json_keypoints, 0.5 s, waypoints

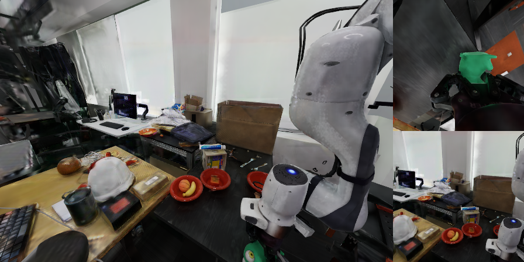R 359 205 21, 0 0 -100, -94 35 0, 57. Camera 324 527 565, 70 -62 -36, -66 -75 1
{"arm": {"points": [358.1, 204.5, 141.1, 394.9, 191.3, 21.3, 322.4, 218.3, 21.0]}}

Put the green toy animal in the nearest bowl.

{"arm": {"points": [364.4, 188.1, 167.0, 381.3, 181.7, 46.9, 346.4, 194.6, 47.1]}}
